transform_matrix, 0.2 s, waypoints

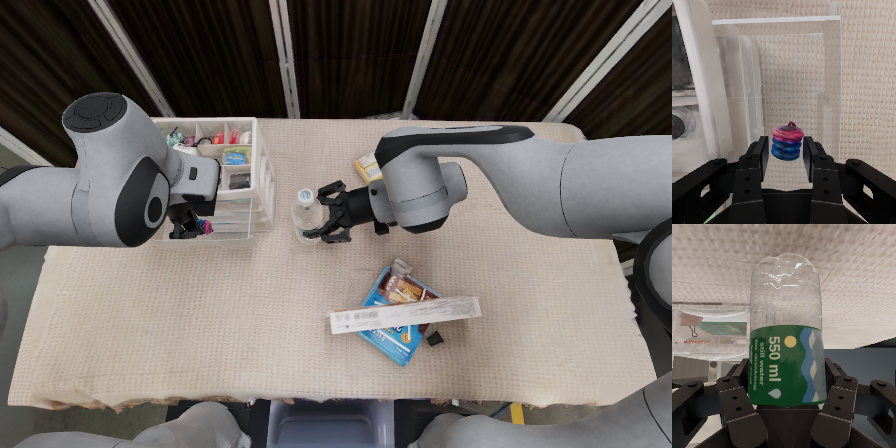R 451 64 98, -12 90 -42, -99 -13 0, 58. L 406 273 183, 0 0 -100, -100 -3 0, 31. Camera 150 -12 841, 37 2 -93, 5 -100 0
right matrix: 0.054 -0.992 -0.116 0.451 -0.413 -0.128 0.902 0.064 -0.909 -0.001 -0.417 0.098; gripper: 0.058
left matrix: 0.027 -1.000 0.001 0.406 -1.000 -0.027 -0.001 0.273 0.001 -0.001 -1.000 0.183; gripper: 0.031

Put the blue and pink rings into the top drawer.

right matrix: 0.052 -0.992 -0.118 0.448 -0.418 -0.129 0.899 0.063 -0.907 0.003 -0.421 0.097; gripper: 0.018
left matrix: 0.023 -1.000 0.000 0.408 -1.000 -0.023 0.002 0.272 -0.002 0.000 -1.000 0.184; gripper: 0.030
